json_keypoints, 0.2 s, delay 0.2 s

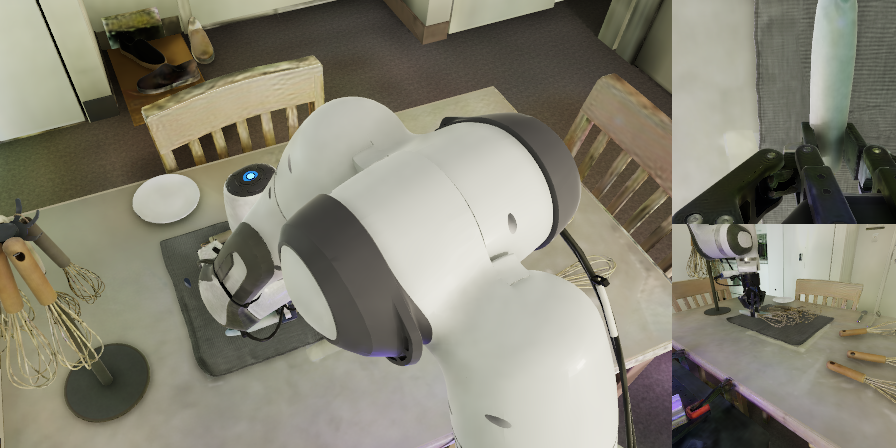R 508 89 56, -1 -5 -100, 100 -2 -1, 24. Camera -28 204 958, 59 -24 -77, -37 -93 0
{"arm": {"points": [509.3, 94.7, 176.0, 486.7, 89.1, 56.3, 530.2, 88.3, 56.0]}}

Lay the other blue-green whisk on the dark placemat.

{"arm": {"points": [510.9, 95.0, 154.0, 500.7, 85.3, 34.5, 520.7, 85.2, 34.4]}}
